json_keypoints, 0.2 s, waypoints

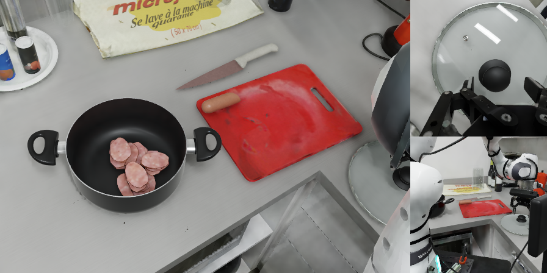R 470 -377 63, -2 2 -100, 30 95 1, 80. Camera 9 199 857, 57 -12 -81, -6 -99 10
{"arm": {"points": [472.4, -378.9, 182.7, 455.0, -424.7, 62.2, 485.4, -329.3, 63.2]}}

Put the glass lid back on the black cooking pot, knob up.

{"arm": {"points": [471.8, -381.2, 168.6, 456.3, -429.6, 48.8, 485.9, -333.8, 48.3]}}
